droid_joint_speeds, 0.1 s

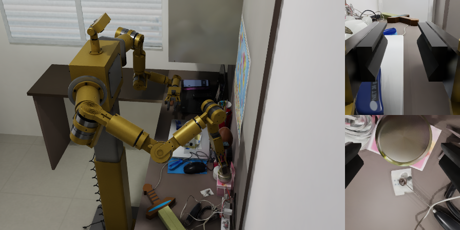R joints -24 60 58 -69 45 106 10, 597 -294 165, 22 10 -97, 34 -94 -2, 70. L joints -79 -75 67 -72 78 -101 -68, 296 256 123, 0 -100 -3, -100 0 -1, 29. Camera 485 -1560 1322, -8 82 -56, 100 10 0

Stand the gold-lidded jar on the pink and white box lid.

[-0.17, -0.50, 0.14, -1.00, 0.52, 0.48, 0.45, 0.22, 0.00, 0.00, 0.00, 0.00, 0.00, 0.00, 0.00, 0.67]
